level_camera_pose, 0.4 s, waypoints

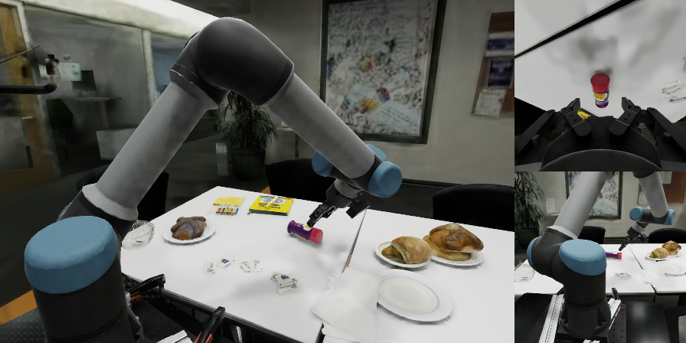R 189 426 881, -40 82 41, -70 1 -71, 85. Camera 512, -1 28 96, 100 2 0
R547606470460582541430501429085

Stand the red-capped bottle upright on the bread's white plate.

R540621477458582539432500427085
